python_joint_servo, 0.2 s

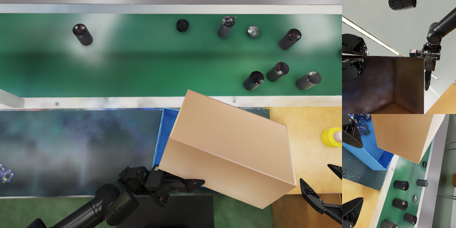R joints 31 -8 -60 -140 -1 42 79, 271 -443 233, 75 31 -59, 40 -91 3, 92. L joints -8 32 -58 -98 -107 11 57, 252 -100 277, 5 -84 54, 78 -30 -55, 4. Camera 311 -6 865, 21 -2 -98, -1 -100 2
right.servo_j([0.548, -0.147, -1.044, -2.445, -0.011, 0.738, 1.374])
right.gripper.move(0.092)
left.servo_j([-0.148, 0.563, -1.009, -1.712, -1.868, 0.200, 0.992])
left.gripper.move(0.004)

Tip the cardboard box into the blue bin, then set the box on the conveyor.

left.servo_j([-0.144, 0.564, -1.010, -1.717, -1.870, 0.204, 0.976])
left.gripper.move(0.000)
